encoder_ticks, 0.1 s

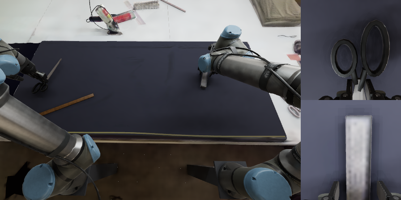R joints -72 -115 -103 -53 92 32, 599 -343 50, 1 0 -100, -25 -97 0, 58. L joints -48 -112 -104 -54 88 -125, 522 683 73, 0 0 -100, 22 97 0, 22. Camera 75 3 762, 42 1 -91, 2 -100 -1
1225,738,879,1450,3090,2417,58,1503,774,868,1429,3053,623,22

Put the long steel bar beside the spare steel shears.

1225,732,877,1456,3090,2417,58,1503,774,868,1429,3053,623,0
